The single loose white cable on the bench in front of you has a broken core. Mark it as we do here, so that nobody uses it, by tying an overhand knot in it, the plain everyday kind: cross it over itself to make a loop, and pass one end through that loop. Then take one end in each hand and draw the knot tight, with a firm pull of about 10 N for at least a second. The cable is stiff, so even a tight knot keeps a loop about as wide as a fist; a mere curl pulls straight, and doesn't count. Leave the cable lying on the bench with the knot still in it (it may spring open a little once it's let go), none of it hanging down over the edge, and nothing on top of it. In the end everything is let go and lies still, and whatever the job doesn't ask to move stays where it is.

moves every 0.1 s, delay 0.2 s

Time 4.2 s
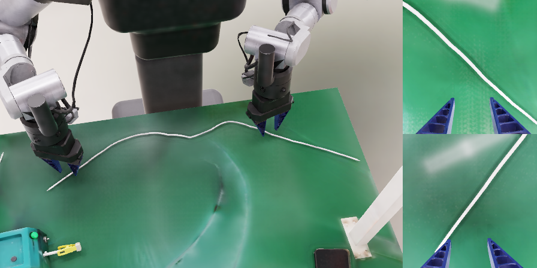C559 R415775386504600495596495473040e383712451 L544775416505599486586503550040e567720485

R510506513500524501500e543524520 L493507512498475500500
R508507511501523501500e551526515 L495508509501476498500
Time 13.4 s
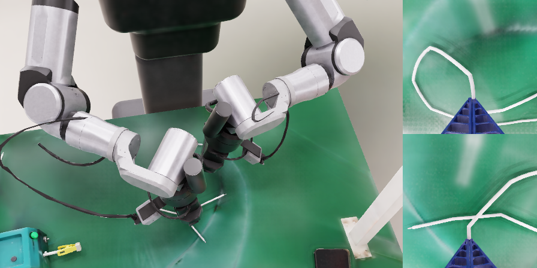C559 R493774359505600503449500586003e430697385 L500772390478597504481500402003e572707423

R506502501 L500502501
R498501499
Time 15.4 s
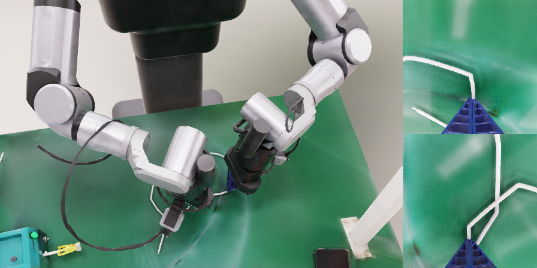C559 R492781367503600504410500544003e431698385 L517780375479597492537500407003e577710432

hold
hold
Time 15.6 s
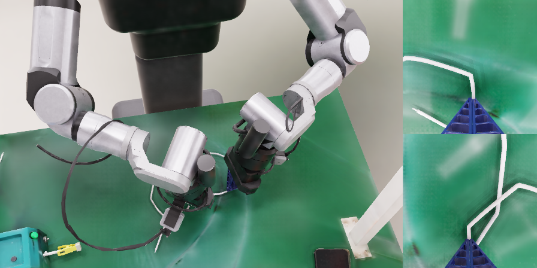C559 R492781367502600504410500544003e431698385 L517780375479597492537500407003e576710432

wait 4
L500500500500500500523
L500500499500500500523
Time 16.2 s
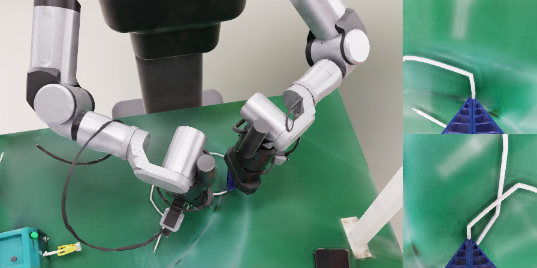C559 R492781367502600505410500544003e431698385 L517780375479597492537500407003e576710432

L500500499500500500516
hold
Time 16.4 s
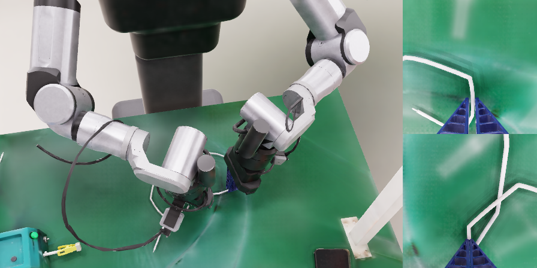C559 R492781367502600505410500544003e431698385 L517780375479597492537500407016e576710432

hold
hold
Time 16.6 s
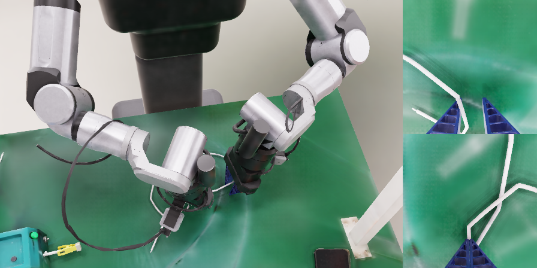C559 R492781367502600505410500544003e431698385 L517780375479597492537500407025e576710432

hold
R500499500 L496489502500496500500
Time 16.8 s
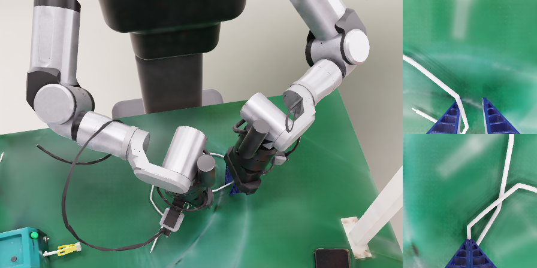C559 R492781367502600505410500544003e431698385 L517780375479597492537500407025e576710432

L492479504500492500500
R501499500 L486484505498485501500
R501498500 L481493507498480501500
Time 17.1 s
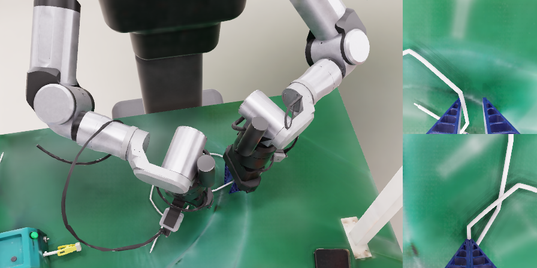C559 R492781367502600505410500544003e431698385 L516777376480598492542501409025e576710432

R501498501 L479499513500479502500
R501498500 L479500512500479502500
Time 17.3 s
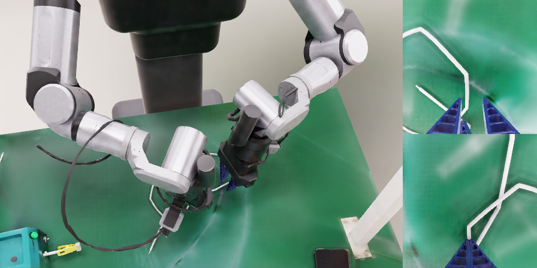C559 R492781367502600505410500544003e431698385 L513774376481597487554499416025e575712433

R500498500 L479502512500479501500
R500497500 L479503512499479501500
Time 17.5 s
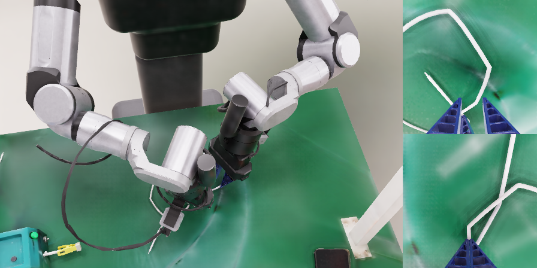C559 R492781367502600505410500544003e431698385 L509774378482597483567500426025e572715435

R500498500 L483508511499484501500
L487512510500489501500
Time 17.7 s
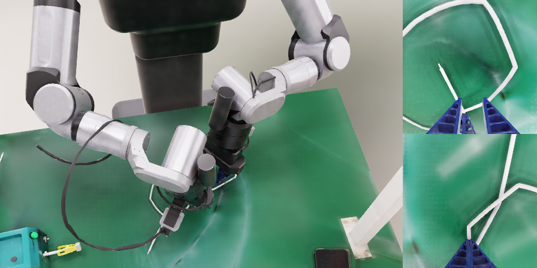C559 R492780367502600505410500544003e431698385 L505774380485597480579499438025e567719437

L494516506501495500500
L498519503
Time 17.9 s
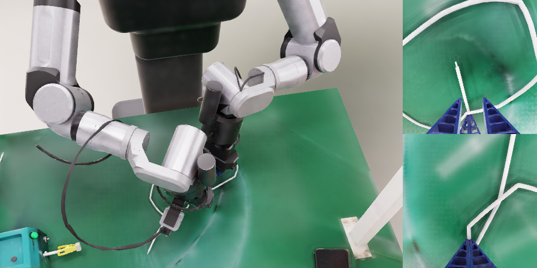C559 R492780367502600505410500544003e431698385 L502776382486596477585499447025e564721439

L501513501
L500505503
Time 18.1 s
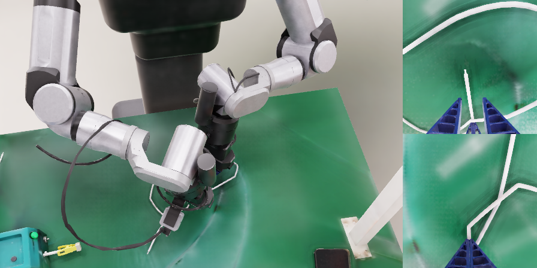C559 R492780367502600505410500544003e431698385 L501779382487596477586500449025e562722440

hold
hold
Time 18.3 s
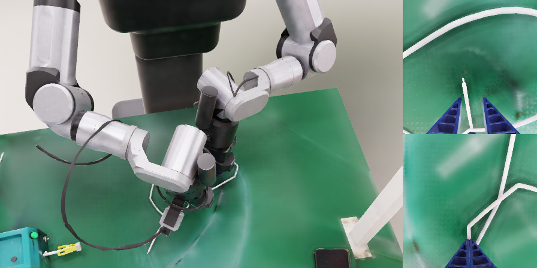C559 R492780367502600505410500544003e431698385 L501781382487597478586500450025e562723441

L500501501500500500475
L500501501500500500475
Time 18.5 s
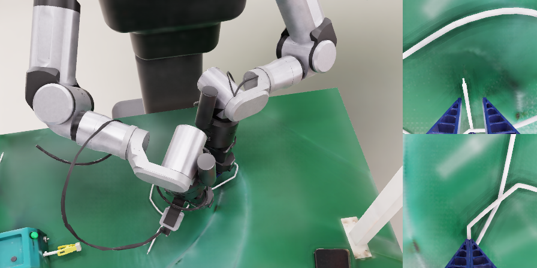C559 R492780367502600505410500544003e431698385 L501781382487597478586500450025e562723441

L500500501500500500488
hold
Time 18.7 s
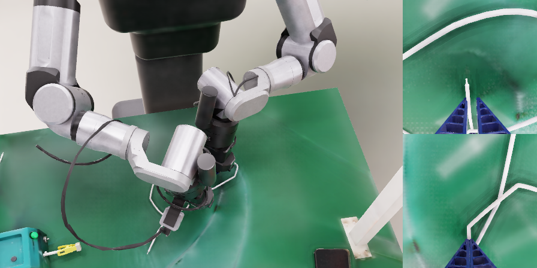C559 R492780367502600505410500544003e431698385 L501781383487597478586500450003e562723441

hold
hold
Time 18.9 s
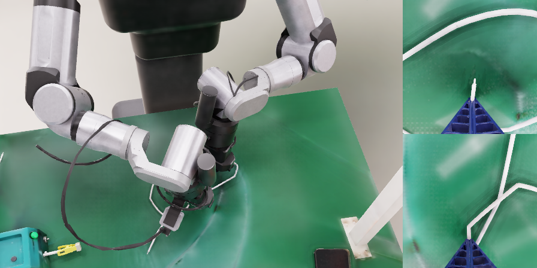C559 R492780367502600505410500544003e431698385 L501781383487597478586500449003e562723441

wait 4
R500500500500500500528
R500500500500500500528
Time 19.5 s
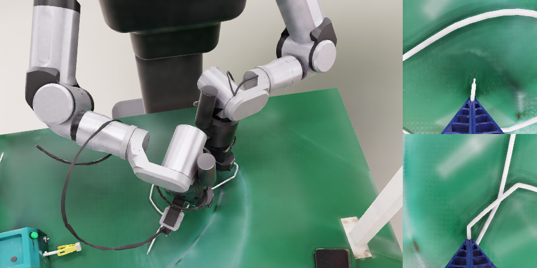C559 R492780367502600505410500544003e431698385 L501781383487597478586500450003e562723441

R500500500500500500519
hold
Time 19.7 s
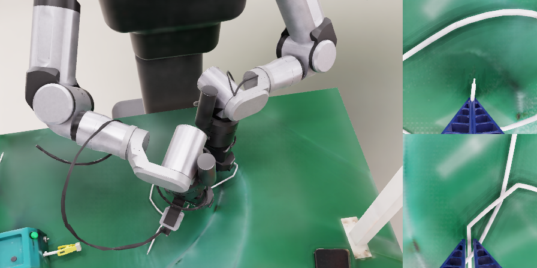C559 R492780367502600505410500544018e431698385 L501781383487597478586500449003e562723441

hold
hold
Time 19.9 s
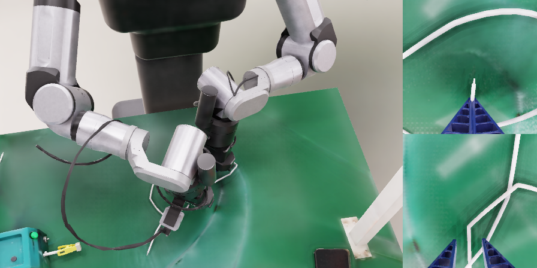C559 R492780367502600505410500544029e431698385 L501781383487597478586500449003e562723441

hold
R495488496500501500500
R490476492
R476483479498503501500
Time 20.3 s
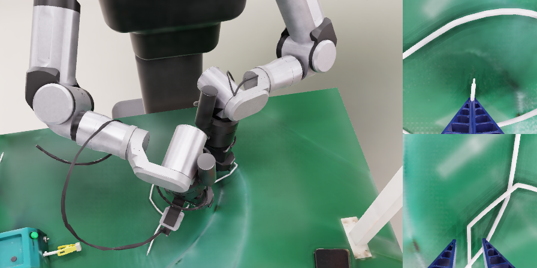C559 R492779367502600505410500544029e430697385 L501781383487597478586500449003e562723441

R463496470497504501500
R457504467497505502500
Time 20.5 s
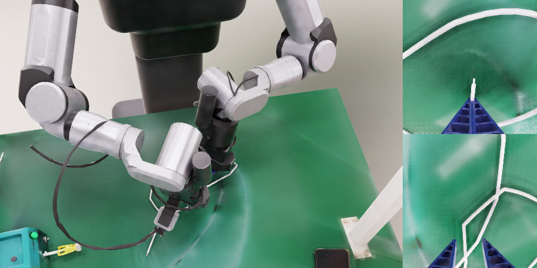C559 R488774364502600504411500546029e427695384 L501781383487597478586500450003e562723441

R461506468498506501500
R470510471499506501500
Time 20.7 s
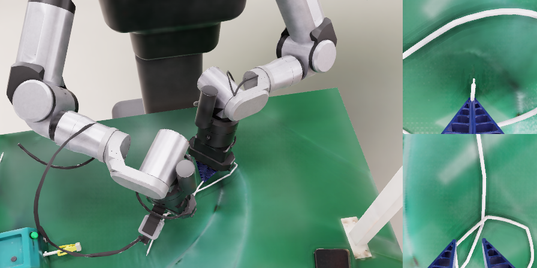C559 R480774357501600501412500548029e422694383 L501781383487597478586500450003e562723441

R476514473500507501500
R488509486501504500500
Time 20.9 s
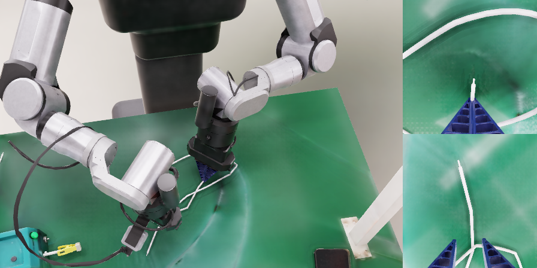C559 R471776349500600499415500552029e419693383 L501781383487597478586500450003e562723441

R496502496
hold
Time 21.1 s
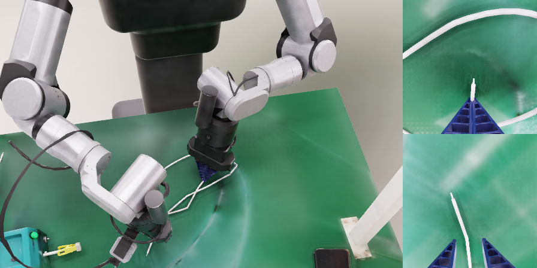C559 R468778346500600500416500555029e419693383 L501781383487597478586500450003e562723441

hold
hold
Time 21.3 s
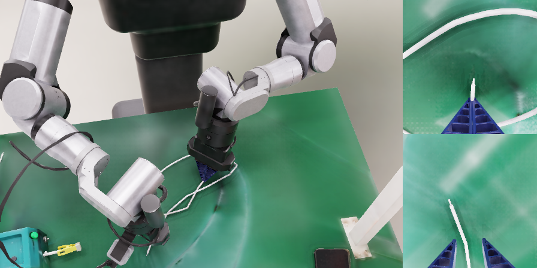C559 R468778345500600500417500555029e419693383 L501781383487597478586500450003e562723441

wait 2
R502504498500494500491
R502507497500490500491
R501507497500491500494
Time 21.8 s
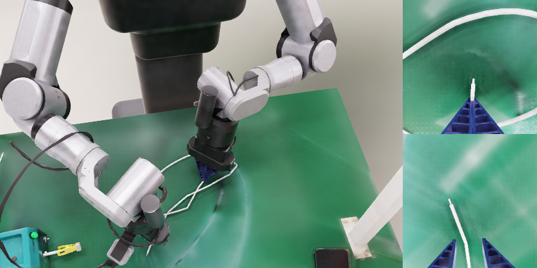C559 R468778345500600500416500554028e420693383 L501781383487597478586500450003e562723441

R499504498500495500500
R499504499500495501500
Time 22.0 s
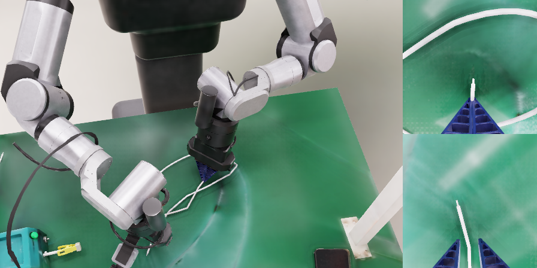C559 R469780344500600500412500547021e421693383 L501781383487597478586500450003e562723441

R500505499500493501500
R501506498500493500500
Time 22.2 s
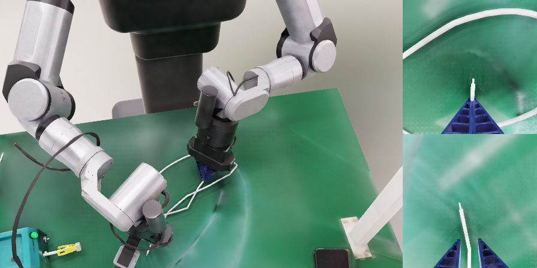C559 R469780344500600500410500544020e422693383 L501781383487597478586500450003e562723441

R500506497500493500500
R499504498500495501500
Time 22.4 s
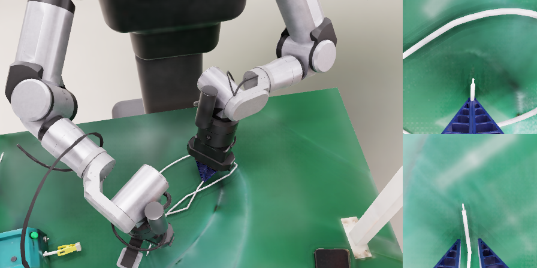C559 R469781343500600500408500539020e423693383 L501781383487597478586500450003e562723441

R499502500
R499501501
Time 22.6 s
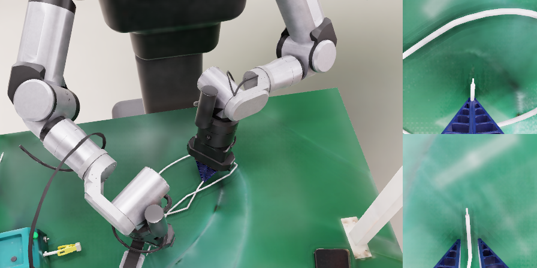C559 R469782343500600500406500534020e424693383 L501781383487597478586500450003e562723441

R499501501
R499501501
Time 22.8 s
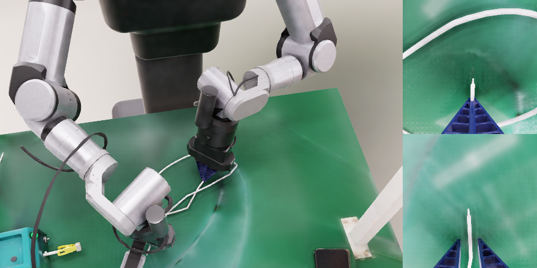C559 R469782342500600500406500533020e425693382 L501781383487597478586500450003e562723441

R499501501
R499501501
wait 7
R499501500500500500480
R499501501500500500480
R499501501500500500492
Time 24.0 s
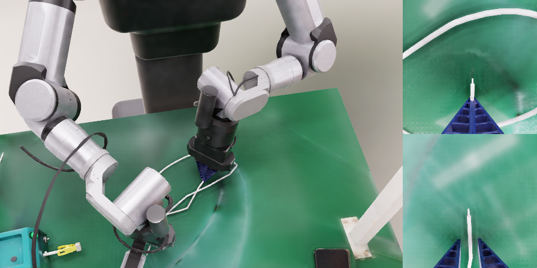C559 R469782342500600500406500533014e425693382 L501781383487597478586500450003e562723441

R500499500
R500498500
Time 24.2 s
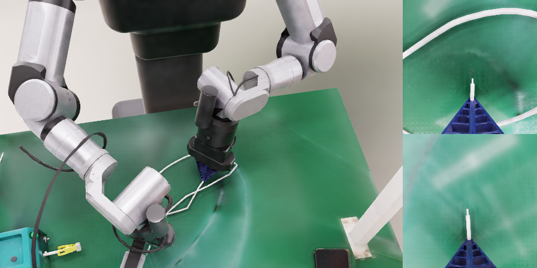C559 R469782343500600500406500533003e425693382 L501781383487597478586500450003e562723441

hold
hold
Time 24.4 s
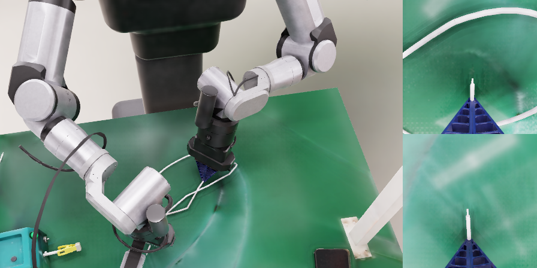C559 R469782343500600500406500533003e425693382 L501781383487597478586500450003e562723441

hold
R496490503500504500498 L504484501500502500498
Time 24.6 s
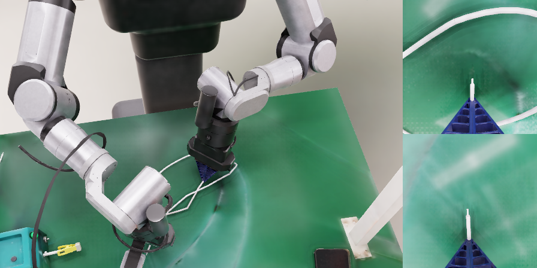C559 R469782343500600500406500533003e424693382 L501781383487597478586500450003e562723441

R493480507500509500498 L509467502500505500498
R492480509500511499498 L517466501498510501498
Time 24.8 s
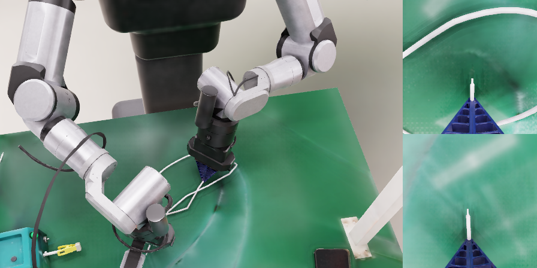C559 R468781343499600500406500534003e423693382 L502780383487597478586500449003e563722441

R492483511500511499498 L525475504498513501498
R494489508500507499498 L520486504499509500498
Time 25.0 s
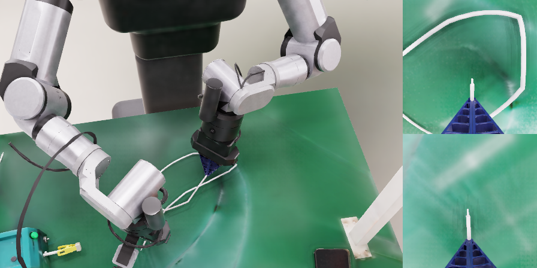C559 R466777345499600500409499542003e419692382 L504774384486597479583500444003e566721440

R496491508500507499498 L521491505500510500498
R493491510500511500498 L528493508500515501498e535477509
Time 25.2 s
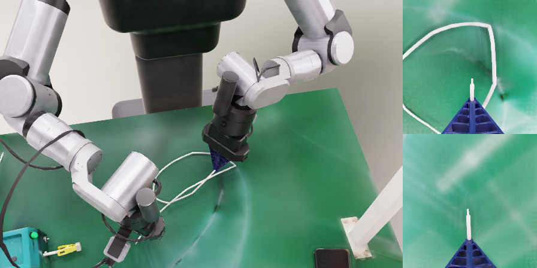C559 R464774347499600500413499549003e415691383 L510770385484597480578500437003e572718441

R495493507500507499498 L522495503499509500498e526481506
R495494506500506499498 L521496504499509500498
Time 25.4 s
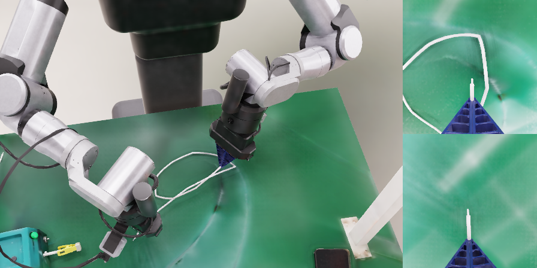C559 R463773349499600500416500555003e412691384 L514768387482597482572501430003e577715442

R492493508500510500498 L526496508500515500498
R494495506500506500498 L523498505500509499498
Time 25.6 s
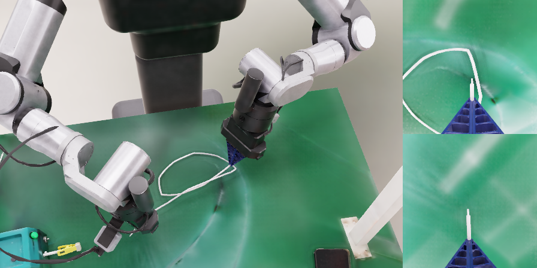C559 R462771350500600500419500559002e409691385 L519767388480597483566500425003e583710444

R495495506500506499498 L521499505500509500498
R492493509500510499498 L528499508500514501498
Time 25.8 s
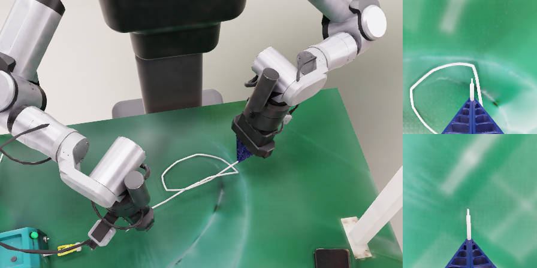C559 R460770352499600500423499564003e407691385 L524767389479597485559500419003e588706446

R494495506500507500498 L524499504500508500498
R495495507500507500498 L523499505500507500498
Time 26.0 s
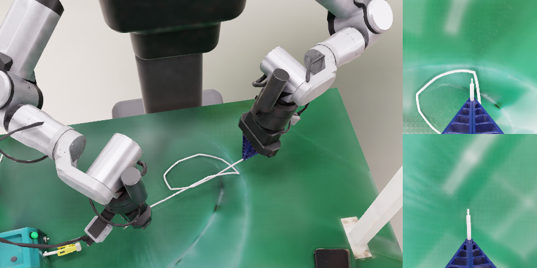C559 R459769353500600500427500569003e405691386 L528766391477596487551500414003e591703448

R492493509499511500498 L528498508500512500498e512485517
R493495506500507500498 L523500504500506499498e507492512
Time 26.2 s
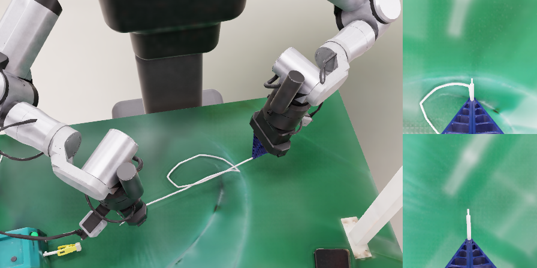C559 R458768355500600500431500573003e402691387 L533766392476596488545500411003e595699451

R496497505500505499498 L517500504500503500498
R495496506500507499498 L519499506500506500498
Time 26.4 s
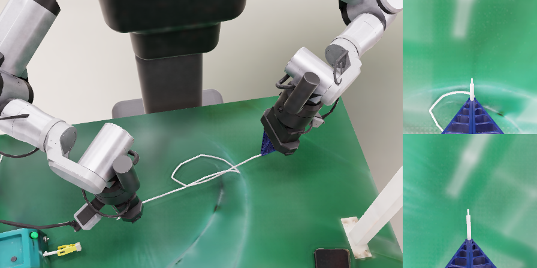C559 R455767357499600500437499578003e399690389 L540766393476597490538500408003e597696454

R494496506500507500498 L522500505500505500498
R495496506500507500498 L519500505500504500498
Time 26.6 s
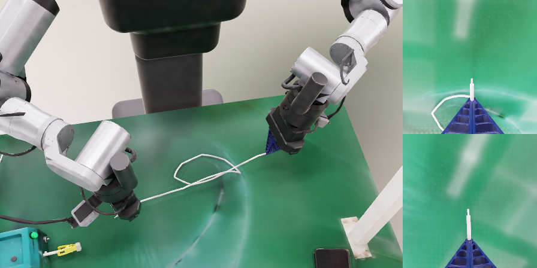C559 R454767358500600500442500581003e397690390 L544766395475597491534500406003e599693456

R494497506499507500498 L519500505500503500498
R493497506499507500498 L518500505500503500498
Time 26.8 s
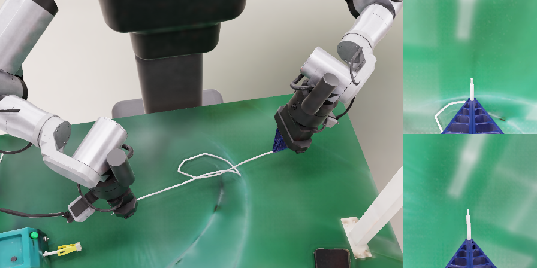C559 R454766359500600500445499583003e396690390 L546766396475596492531500405003e600691458

R494497506500507499498 L519500505
R494497506500507499498e490494504 L518500504
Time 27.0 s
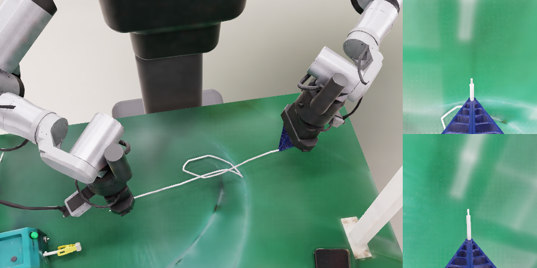C559 R452766361500600500449500586003e394690392 L550765397475596493528500404003e601689460

R494498506500508500498e490493504 L518500504
R493498506500507500498 L518500505
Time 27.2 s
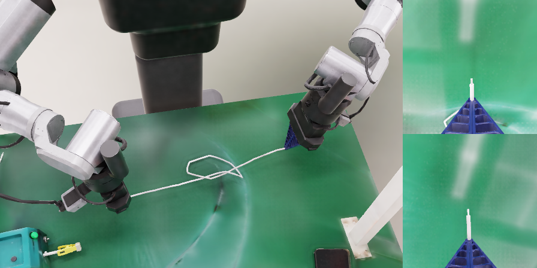C559 R450765362500600500456500590003e392689393 L555765398475596493528500404003e602686462

R492499506500506500498 L519500505e501496511
R492498505500507500498 L519500505e501497511
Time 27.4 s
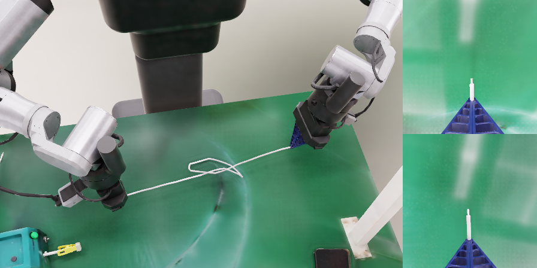C559 R449765363500600500460500592003e390688393 L558765399475596493527500404003e603685463

R493498503499506500498 L516501505
R493498503499505500498 L515501504
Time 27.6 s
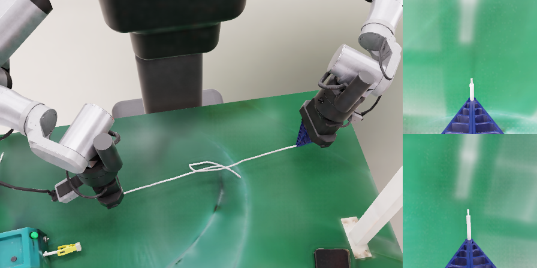C559 R448765365500600501464499593003e388688395 L561765400475597493527500404003e603684465

R494499502500504500498 L512500503
R495499500 L510500502
